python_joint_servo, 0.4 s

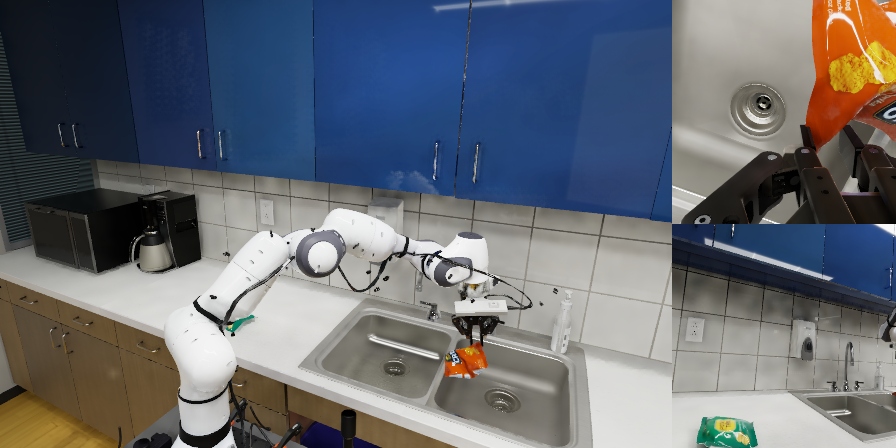R joints -27 45 -19 -73 13 124 -66, 587 -519 135, 8 -13 -99, -29 95 -15, 25. Camera -575 -641 837, 85 44 -29, 46 -89 0
arm.servo_j([-0.479, 0.782, -0.339, -1.271, 0.230, 2.163, -1.153])
arm.gripper.move(0.025)

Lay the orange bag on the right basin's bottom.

arm.servo_j([-0.588, 1.010, -0.308, -0.966, 0.296, 2.098, -1.110])
